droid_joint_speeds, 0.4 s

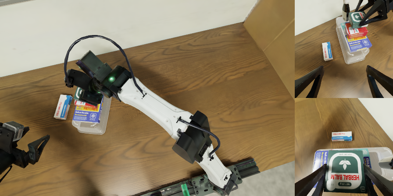R joints 38 134 133 -47 -20 -22, 447 163 206, 27 64 -72, 92 -40 -1, 61. L joints 34 83 72 -57 49 62, 325 326 241, 62 -47 -62, -59 -81 2, 73. Camera 153 1 766, 35 -10 -93, -27 -96 0

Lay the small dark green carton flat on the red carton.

[0.01, -0.10, -0.33, 0.28, 0.01, 0.06, 0.43, 0.00, 0.00, 0.00, 0.00, 0.00, 0.00, 0.22]
